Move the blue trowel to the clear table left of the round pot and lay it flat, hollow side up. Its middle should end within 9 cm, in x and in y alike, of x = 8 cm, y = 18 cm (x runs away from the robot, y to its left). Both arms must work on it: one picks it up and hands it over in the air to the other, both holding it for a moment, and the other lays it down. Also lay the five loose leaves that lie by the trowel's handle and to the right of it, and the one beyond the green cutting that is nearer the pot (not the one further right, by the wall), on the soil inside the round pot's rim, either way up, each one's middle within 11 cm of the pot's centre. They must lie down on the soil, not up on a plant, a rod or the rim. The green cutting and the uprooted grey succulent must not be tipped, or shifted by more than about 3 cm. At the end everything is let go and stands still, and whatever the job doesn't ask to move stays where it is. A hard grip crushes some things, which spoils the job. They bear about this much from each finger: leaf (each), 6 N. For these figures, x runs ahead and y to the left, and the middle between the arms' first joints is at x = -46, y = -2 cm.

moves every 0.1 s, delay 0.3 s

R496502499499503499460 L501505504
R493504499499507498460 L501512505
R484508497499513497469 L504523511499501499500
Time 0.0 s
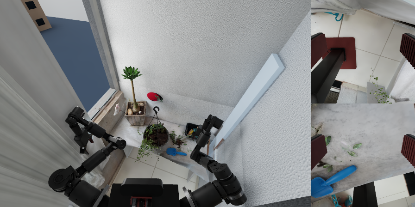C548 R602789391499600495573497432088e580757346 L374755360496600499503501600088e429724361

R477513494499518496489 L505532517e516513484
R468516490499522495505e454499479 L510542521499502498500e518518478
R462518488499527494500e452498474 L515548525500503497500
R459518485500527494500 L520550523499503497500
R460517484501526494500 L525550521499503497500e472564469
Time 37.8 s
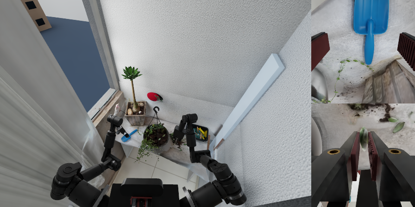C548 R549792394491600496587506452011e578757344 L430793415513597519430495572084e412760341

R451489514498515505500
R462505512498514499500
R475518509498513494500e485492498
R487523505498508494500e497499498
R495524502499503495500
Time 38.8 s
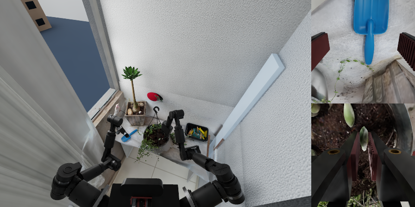C548 R521791403487599499565508424011e560748345 L430793415513597519430495572084e412760341

hold
hold
R500494500500500500519
R501487500500500500519
R506474501500501502514
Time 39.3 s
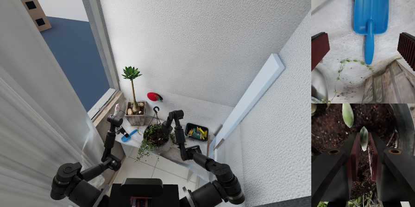C548 R521792403487599499564508424011e561748346 L430793415513597519430495572084e412760341

R510464502500502504500
R528479504499507506500
R544498504499511508500e532517502
R555511500498511505500e536523497
R559516497498510501500
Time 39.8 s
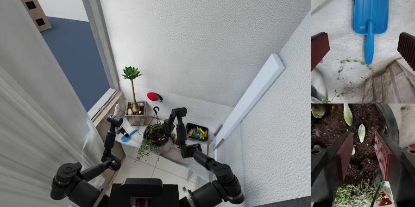C548 R525782403483599499562510422028e563746349 L430793415513597519430495572084e412760341

R559515495499510498500
R559513494499508496500
R558514493498507494500
R558516492499507493500
R549523493499506493500
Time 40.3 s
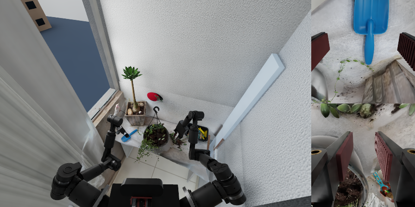C548 R553787402479598500546510412028e579755347 L430793415513597519430495572084e412760341

R541530493499505493500
R525532495500503495500
R513532497
R505524498
R501515498
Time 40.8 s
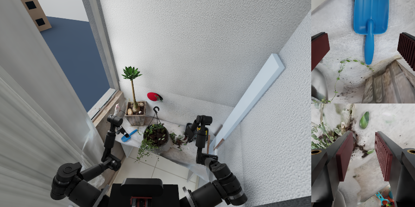C548 R578799398490600500538504408028e592762342 L430793415513597519430495572084e412760341

R500507499
R500502499
hold
hold
R498504501499506499500
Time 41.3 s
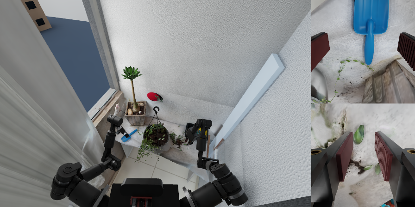C548 R581807398492600500537503407028e593766336 L430793415513597519430495572084e412760341

R496507502498512498500
R494512503498516498500
R493516504499520497500
R494515502499514498500
R495514501499507499500
R498510500500503499500
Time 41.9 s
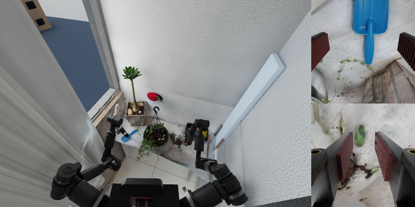C548 R579811398495600499517500402028e589767335 L430793415513597519430495572084e412760341

R499506499
R500503500
hold
hold
hold
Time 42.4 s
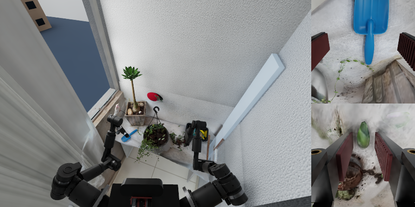C548 R578816399496600499507500400028e585768333 L430793415513597519430495572084e412760341

R500500500500501500487
R500500500500501500487
R500500500500500500490
hold
hold
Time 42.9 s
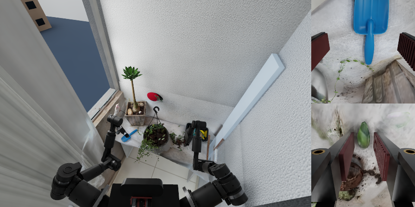C548 R578816399496600499507500400020e585768333 L430793415513597519430495572084e412760341

hold
R499494500
R498487499
R493476498500498501500
R487466497500496501500
R476459496501493501500
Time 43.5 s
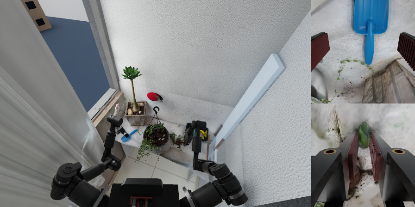C548 R577816398496600499507499400014e584767333 L430793415513597519430495572084e412760341

R467456495502490502500
R461458497502489502500
R457461498503488503500
R453467501504486503500
R450472504505486503500
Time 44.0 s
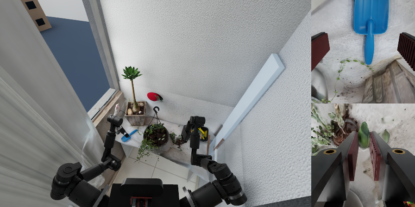C548 R566797396494600499518500402014e580761341 L430793415513597519430495572084e412760341

R448479508507485504500
R447484511507485504500
R448494514508486503500
R448501518509486503500
R455510519508488503500
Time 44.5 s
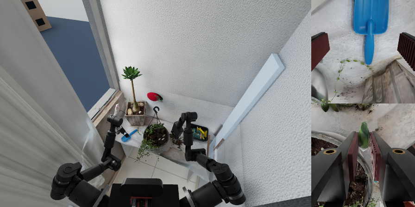C548 R541782399488599506542511410014e569753345 L430793415513597519430495572084e412760341

R462518519507490502500
R472521515505493501500e508507497
R481523511503495501500e512507498
R491518507502497500500
R496513503
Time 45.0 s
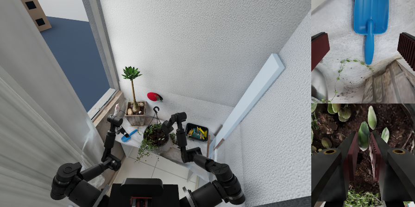C548 R517785409480596518560526424014e563752343 L430793415513597519430495572084e412760341

R498507501
R500503500e506501502
Re505501502
hold
hold
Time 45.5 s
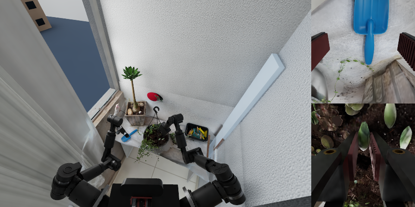C548 R513792412479596519562528427014e565754342 L430793415513597519430495572084e412760341

hold
R502494499500500500516
R503489498500501500516
R510481497498505501511
R517475496497509501500
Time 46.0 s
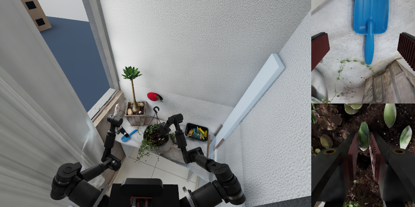C548 R513792412479596519562528427016e566754342 L430793415513597519430495572084e412759341

R527477495494517500500e504491512
R535480493492523500500e504491512
R539489493492526500495
R539498492492529500495
R538507490492529499500
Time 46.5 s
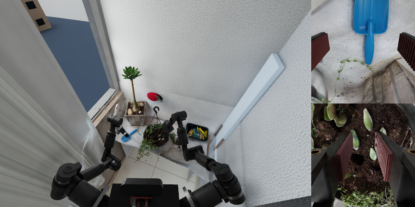C548 R522783408482597515546522414029e566751346 L430793415513597519430495572084e412759341

R537513488492529499500
R535519487493528498500
R534523486493528498500
R531528485494527498500
R530531485495526497500
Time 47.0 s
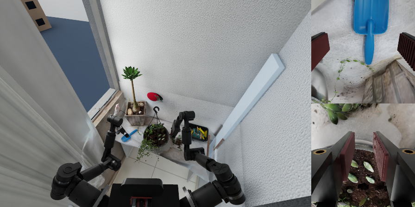C548 R543784404490599509493508401024e568753345 L430793415513597519430495572084e412759341

R525531485496522497500e510517483
R521531486496519497500e512516484
R517527489497514498500
R513522491498510499500
R508516494499507499500
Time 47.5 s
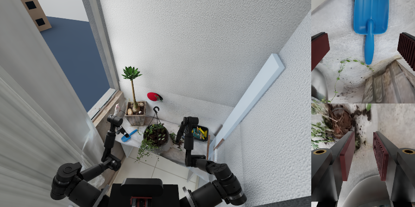C548 R557799396497600502447500415024e570761337 L430793415513597519430495572084e412759341

R504512496499504499500
R502506498e510504499
Re511502501
hold
hold
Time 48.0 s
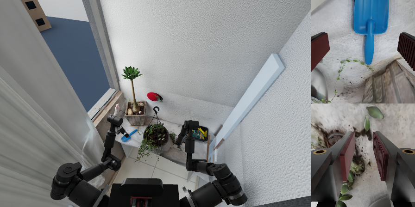C548 R562808393499600500435499424024e572765331 L430793415513597519430495572084e412759341

hold
R501506497501499500500
R502512496501497500500
R503516496
R503518496500498500500e515509491
R502514497e517507494
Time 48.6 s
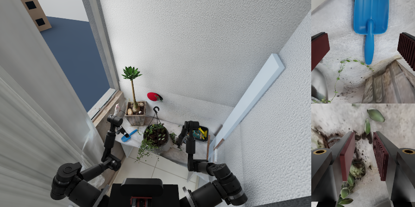C548 R563810392500600500436500423024e575767331 L430793415513597519430495572084e412759341

R503509498
R501504499
hold
hold
hold
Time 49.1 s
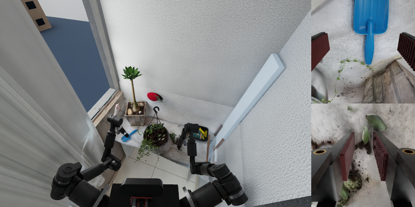C548 R564816391499600500438500421024e579770327 L430793415513597519430495572084e412759341

R500500500500500501486
R500500501500500500486
R501500500500500500491
hold
hold
hold
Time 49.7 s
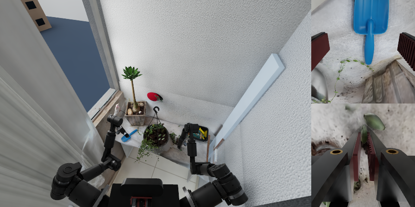C548 R563817390499600500438499421008e579770327 L430793415513597519430495572084e412759341

R499493500
R498487500
R493476500500495501500
R488467500500491502500
R480460501500486503500e500483527
R473456502500481504500e497479530
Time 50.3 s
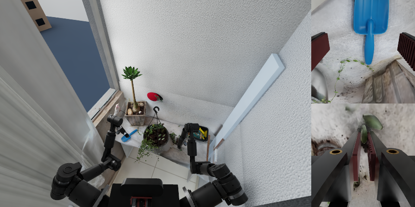C548 R563813390499600500439499421008e579768329 L430793415513597519430495572084e412759341

R469457504501477504500
R467461505502476505500
R464466507503474506500
R463470508503472506500
R461476510504471506500
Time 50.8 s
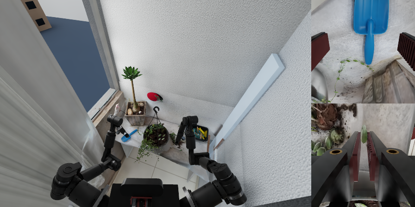C548 R551793391492600499469496405008e577759342 L430793415513597519430495572084e412759341

R460481513505471506500
R460490515507470506500
R460497516508470506500
R464507516508474505500
R468515516507478504500
